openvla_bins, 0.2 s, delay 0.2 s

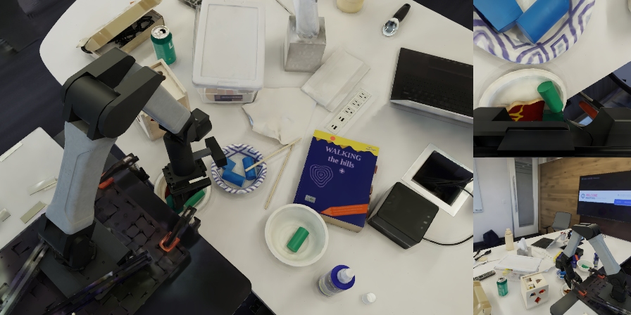R -160 106 939, 10 74 67, 37 60 -71, 55. Camera 932, 0 -45 -89

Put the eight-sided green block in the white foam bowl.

128 128 128 128 128 128 187
